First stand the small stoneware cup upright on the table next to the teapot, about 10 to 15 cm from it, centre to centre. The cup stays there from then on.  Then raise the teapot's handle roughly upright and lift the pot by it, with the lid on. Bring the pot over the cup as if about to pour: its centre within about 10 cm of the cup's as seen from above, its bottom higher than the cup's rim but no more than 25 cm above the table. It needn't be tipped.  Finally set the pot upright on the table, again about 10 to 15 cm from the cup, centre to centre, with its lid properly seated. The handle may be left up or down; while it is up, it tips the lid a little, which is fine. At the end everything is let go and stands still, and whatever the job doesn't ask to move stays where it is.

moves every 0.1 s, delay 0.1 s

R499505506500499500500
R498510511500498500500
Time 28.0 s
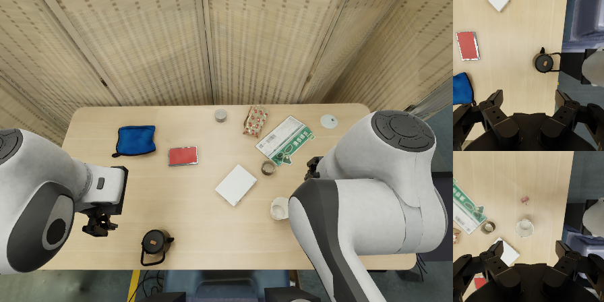C565 R548648282500600501505501400085e553563164 L424648275500600499504499400085e430564157

R495519523500496500500
R493528532499493500500
R492532534498492500500
R491536538498492500500
R491536540498492500500
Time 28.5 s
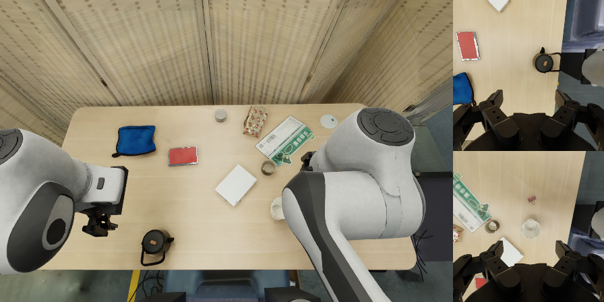C565 R546654289500600502509502400085e553560171 L424648275500600499504499400085e430564157

R491536542498491500500
R491537542498491499500
R491538543498491499500
R491538543498491499500
R491539542498492499500
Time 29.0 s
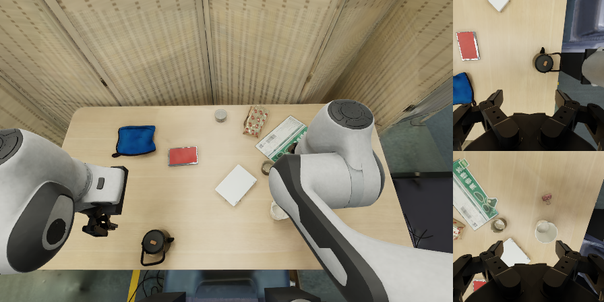C565 R543666301499600502518502402085e552556191 L424648275500600499504499400085e430564157

R492540542499492499500
R492540542499492499500
R492542541499492499500
R493543540499492499500
R493543539499492499500
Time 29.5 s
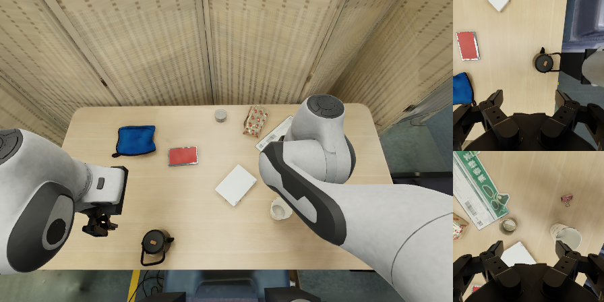C565 R541678314499600501525501403085e551556211 L424648275500600499504499400085e430564157

R495533530499493499500
R495531527499494499500
R496528524499495499500
R496526522500495499500
R496525520500495499500
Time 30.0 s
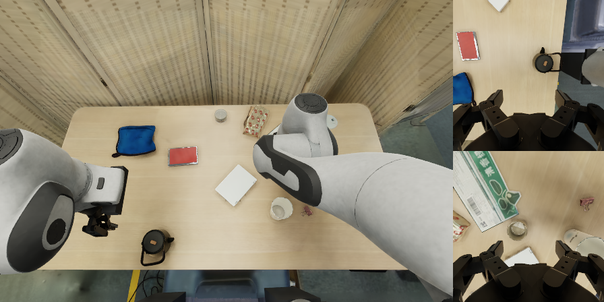C565 R539689323499600500530500405085e550560226 L424648275500600499504499400085e430564157

R497523518500495499500
R498519515500496499500
R498516513500497499500
R498515512500497499500
R498514511501497498500
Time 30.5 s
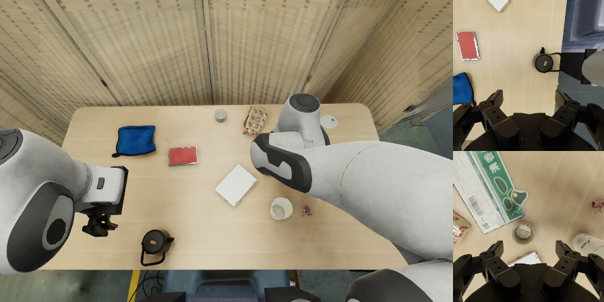C565 R538694327499600499532500405085e549562233 L424648275500600499504499400085e430564157

R498514510501497498500
R499514510501497499500
R499512508500497499500
R500510507500497499500
R500508506
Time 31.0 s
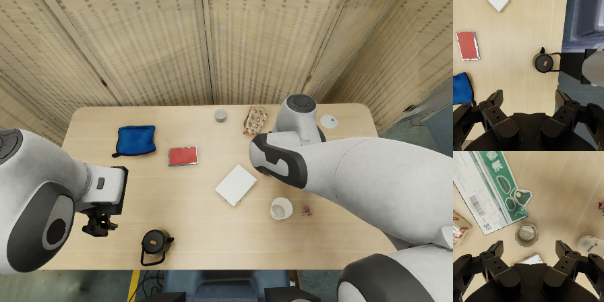C565 R537697329499600500534500406085e549564236 L424648275500600499504499400085e430564157

R500506505
R500505504
R500505504
R500505503
R500504503
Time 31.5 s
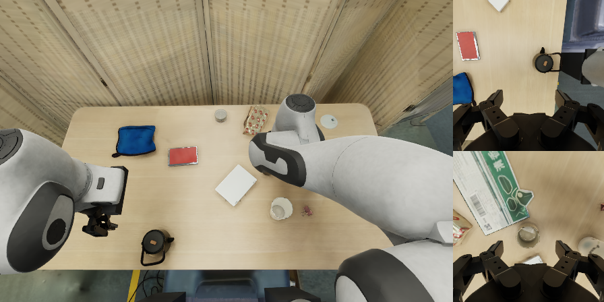C565 R537698330499600500535500406085e548564237 L424648275500600499504499400085e430564157

R500503502
hold
hold
hold
hold
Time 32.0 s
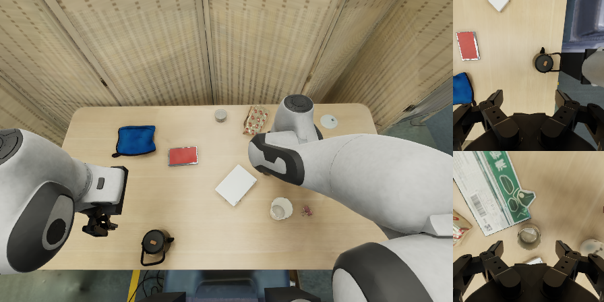C565 R537699331500600500536500407085e548565239 L424648275500600499504499400085e430564157

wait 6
R503501502
R506503505
R514508513
R521514522
R527519529
R530523533
R525521529
R519518524
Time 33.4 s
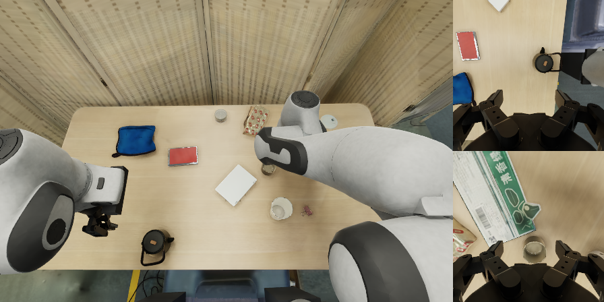C565 R544702337500600500536500407085e550568244 L424648275500600499504499400085e430564157

R511517517
R505517511
R502525507
R502533504
R502538504
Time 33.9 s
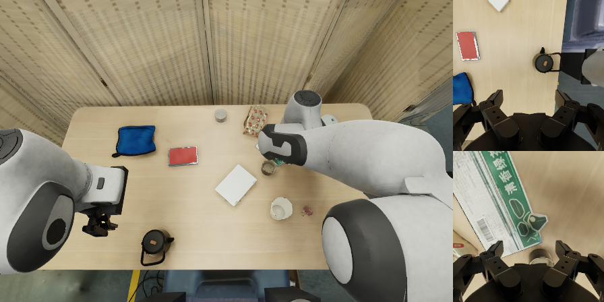C565 R547709341500600500536500407085e550573250 L424648275500600499504499400085e430564157

R502539504
R502531504
R502522505
R502512505500501500460
R502505506501501500460
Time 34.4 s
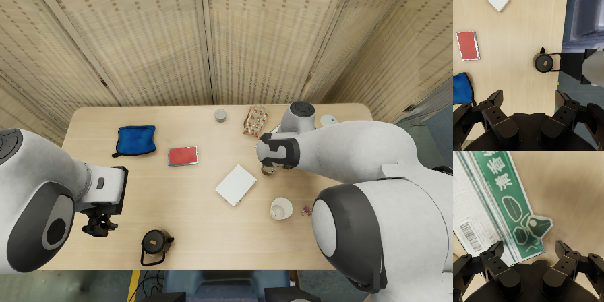C565 R547720341500600499536499407083e550578256 L424648275500600499504499400085e430564157

R502502505501501500460
R502501504501501500460
R502502502500501500460
R503504499499501500460
R503506496498501500460
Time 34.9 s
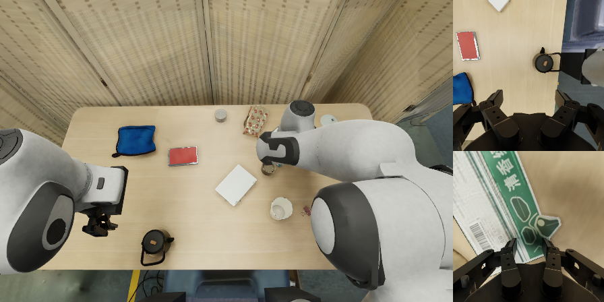C565 R547719343500600502536501407037e550578256 L424648275500600499504499400085e430564157

R503507494498501500468
R503508493498501500478
R503508492497501500488
R502508492
R502508492
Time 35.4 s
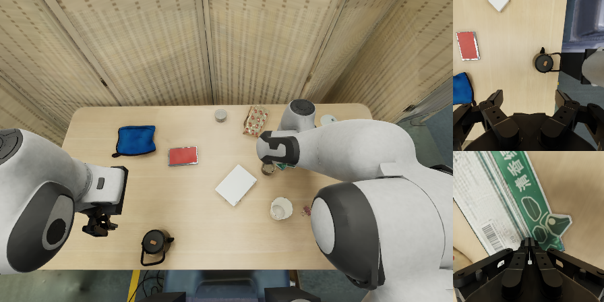C565 R547719344500600502536502407001e550578256 L424648275500600499504499400085e430564157

R502508492
R502508492
R502508492
R502508492
R502508492
R502508492
R502502492
R502497492
R501484491
R500472490
R498466490
R497461493
R497466494
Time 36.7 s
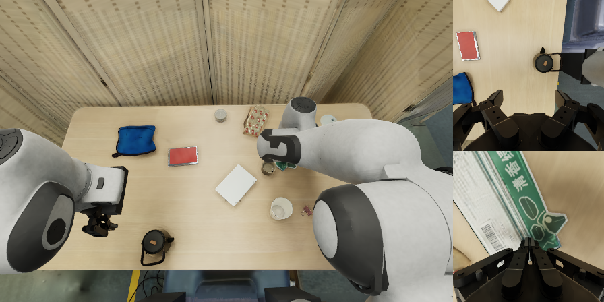C565 R548716343500600499536499407001e550577255 L424648275500600499504499400085e430564157

R497474494
R497482494
R496487494
R496489495
R497491497
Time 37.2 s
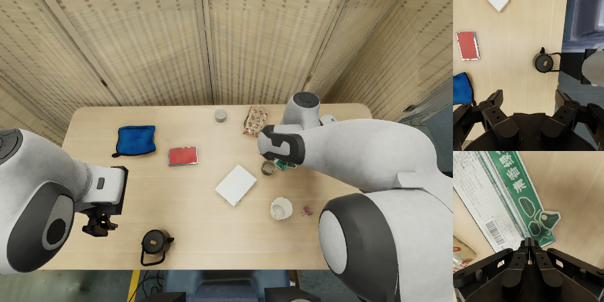C565 R547710342500600499536499407001e550574251 L424648275500600499504499400085e430564157

R497494499
R498498500
hold
R500502501
R500502501
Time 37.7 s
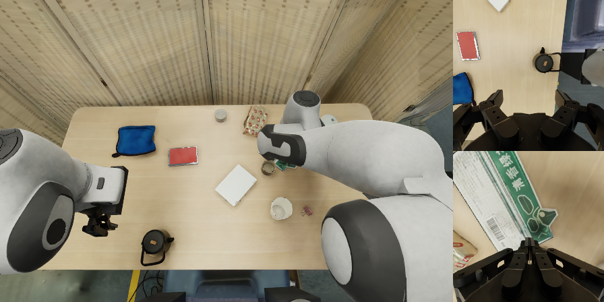C565 R547708341500600499535499406001e550572250 L424648275500600499504499400085e430564157

R500502502
R500502502
R500502502
R500502502
R500502502
R500502502
R500506502
R501510502
R501519503
R502526504
R502529506
R502529508
R502524509
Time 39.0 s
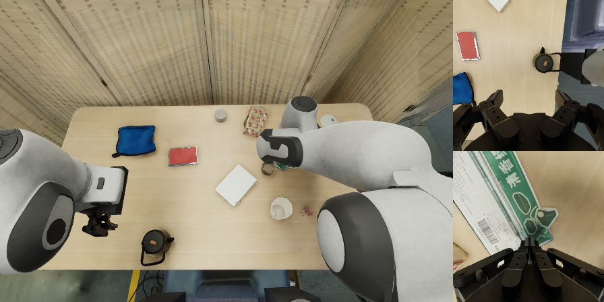C565 R547714339500600498535498406001e550575252 L424648275500600499504499400085e430564157

R502518510
R502512510
R502507510
R501507510
R501507511
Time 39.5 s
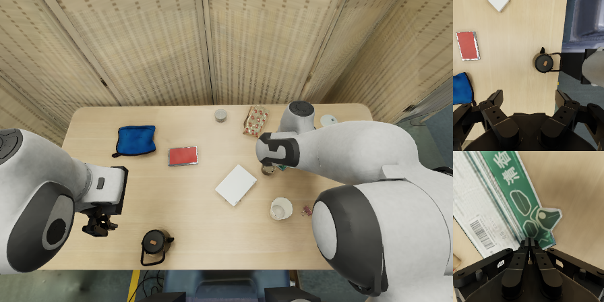C565 R547719339500600498535498406001e550577255 L424648275500600499504499400085e430564157

R499507515503502500499
R497507519503504500499
R495507521502505500499
R493507522502505500499
R494507520502504500499
R495507516501503500499
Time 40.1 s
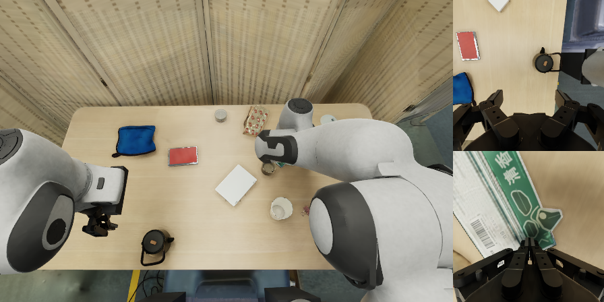C565 R546719344500600499531499405001e550579257 L424648275500600499504499400085e430564157

R497502512
R498496508
R498483504500501500514
R497470501
R495463496499500500512
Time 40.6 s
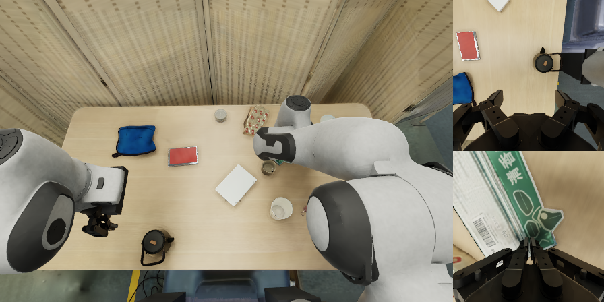C565 R545718346500600500529500404009e549579257 L424648275500600499504499400085e430564157

R493459490
R491463485500500500514
R490469480500500500514
R490476475500500500523
R491480473500500500514
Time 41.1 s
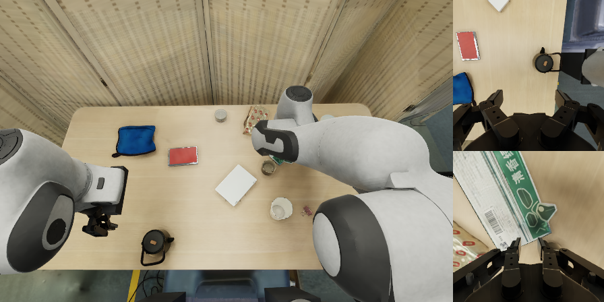C565 R542707345500600500530500404029e548574251 L424648275500600499504499400085e430564157

R491483473500499500526
R490484473500498500518
R490487474500497500523
R491489475500497500514
R493491479500497500513
